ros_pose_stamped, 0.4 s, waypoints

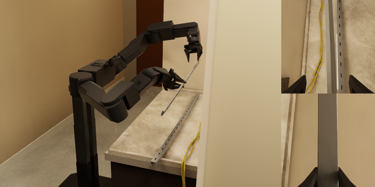R 621 -45 285, 76 53 -37, 41 4 91, 24. L 608 279 337, 15 -63 -76, -98 0 -19, 54. Base. Camera 941 -1594 805, -32 88 -34, 94 34 0
right_pose: {position: {x: 0.6207, y: -0.0451, z: 0.2850}, orientation: {x: 0.457, y: 0.689, z: 0.523, w: 0.207}}
right_gripper: {position: 0.0238}
left_pose: {position: {x: 0.6081, y: 0.2789, z: 0.3369}, orientation: {x: 0.642, y: -0.685, z: 0.300, w: 0.170}}
left_gripper: {position: 0.0541}
base: {forward: 0.0000, left: 0.0000, turn_left: 0.000}

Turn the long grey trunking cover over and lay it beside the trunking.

right_pose: {position: {x: 0.5994, y: -0.0409, z: 0.2479}, orientation: {x: 0.562, y: 0.714, z: 0.413, w: 0.061}}
right_gripper: {position: 0.0000}
left_pose: {position: {x: 0.6082, y: 0.2789, z: 0.3371}, orientation: {x: 0.642, y: -0.685, z: 0.300, w: 0.170}}
left_gripper: {position: 0.0551}
